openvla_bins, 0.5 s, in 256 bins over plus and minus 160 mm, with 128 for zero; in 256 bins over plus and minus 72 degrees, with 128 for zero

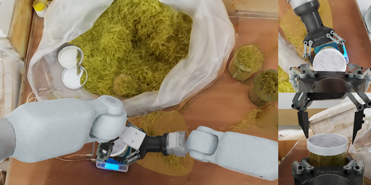R -94 158 1173, -96 2 28, 7 -95 29, 85. L -74 143 1119, 0 29 96, -43 86 -26, 101. Camera 1250, 0 -29 -96

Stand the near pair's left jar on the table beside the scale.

128 128 128 128 128 128 110 128 129 128 128 128 128 203
